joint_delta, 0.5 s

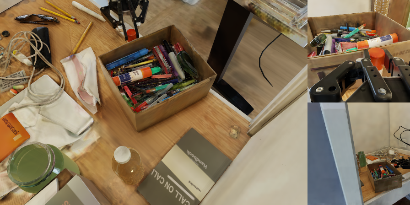R joints -44 40 22 -116 75 116 30, 600 -6 103, 42 87 -25, 90 -44 0, 27. Camera 835 373 572, -28 -34 -89, -77 64 0

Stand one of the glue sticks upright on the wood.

R503506497505496505507473
